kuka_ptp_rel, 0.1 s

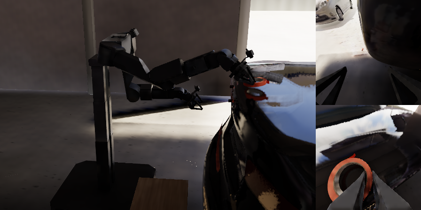R joints -77 31 26 -42 -31 -16 60, 827 -493 1143, 75 -31 -58, -41 -91 -5, 17. L joints 6 -8 1 86 0 -1 -34, 611 269 748, 85 8 -52, 2 -99 -13, 99. Torso joints 80. Base. Camera 603 -2054 1590, -12 93 -34, 99 12 0

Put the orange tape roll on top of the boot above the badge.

R: PTP_REL {A1 -0.23, A2 -0.23, A3 0.03, A4 0.98, A5 -0.01, A6 0.33, A7 -0.73}
R: GRIP(0.0)
